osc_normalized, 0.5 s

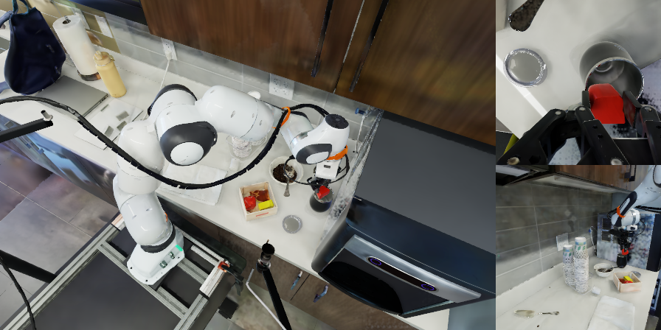R 471 -408 167, -2 -10 -99, 89 -45 3, 40. Camera -139 -475 1106, 47 31 -82, 56 -83 0

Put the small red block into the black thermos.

[0.036, -0.042, -0.031, 0.002, 0.004, 0.019, 1.00]
